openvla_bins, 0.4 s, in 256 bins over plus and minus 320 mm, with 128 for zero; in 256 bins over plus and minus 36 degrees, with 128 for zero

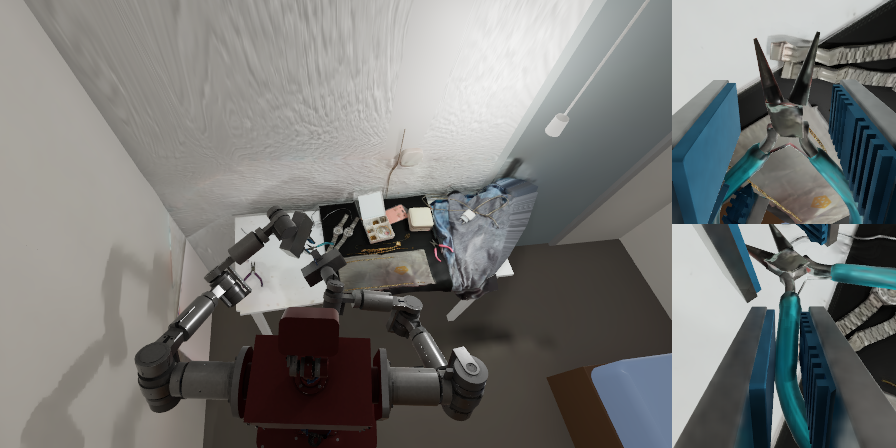R -72 122 1303, -23 -20 95, 84 -53 10, 10. L -102 88 1328, 29 40 87, 35 -89 30, 36. Camera 1321, 3 -54 -84

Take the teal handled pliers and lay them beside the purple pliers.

128 128 128 128 128 128 0 127 128 129 127 128 128 87
